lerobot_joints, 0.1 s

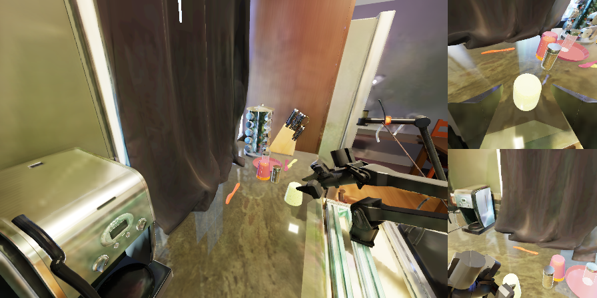R joints -37 29 15 -22 -22 -16, 219 -82 102, 82 -14 -55, -17 -99 0, 82. Camera 214 616 523, 45 -80 -39, -87 -49 0
{"j1.pos": -36.6, "j2.pos": 29.3, "j3.pos": 14.9, "j4.pos": -22.0, "j5.pos": -22.1, "j6.pos": -15.6, "grip.pos": 95}

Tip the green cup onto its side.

{"j1.pos": -34.9, "j2.pos": 38.2, "j3.pos": 7.8, "j4.pos": -4.3, "j5.pos": -21.7, "j6.pos": -14.5, "grip.pos": 94}
